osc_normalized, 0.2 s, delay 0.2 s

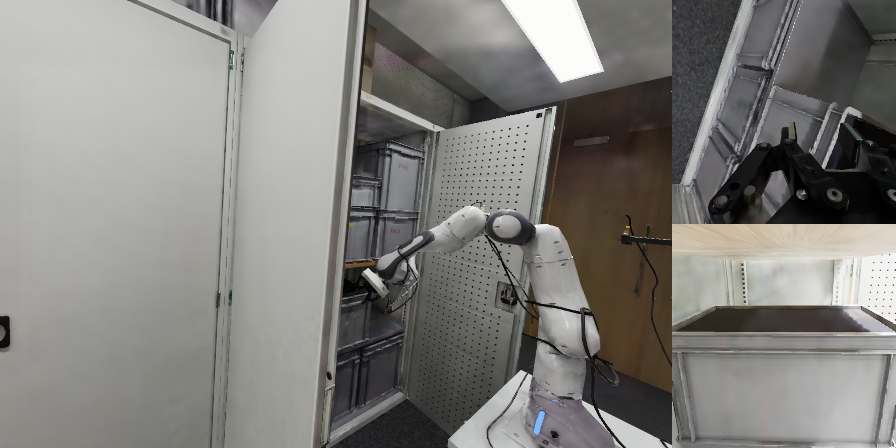R 677 213 422, 55 26 -79, 71 35 61, 48. Camera -156 972 854, 81 -58 -8, -57 -82 9

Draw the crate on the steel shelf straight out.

[0.253, -0.247, -0.041, 0.014, -0.025, -0.197, -0.10]
